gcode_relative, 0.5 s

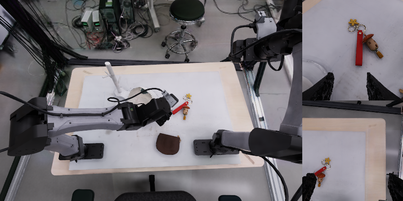R 275 -353 315, 47 1 -88, 0 -100 -1, 94. L 164 -87 111, 45 -55 -71, -78 -63 -1, 45. Camera -70 -19 737, 40 0 -92, -3 -100 -1

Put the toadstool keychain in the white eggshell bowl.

T2 G91 G1 X0.6 Y-10.7 Z-19.0 A-0.6 B-0.3 C-1.3 S43.2
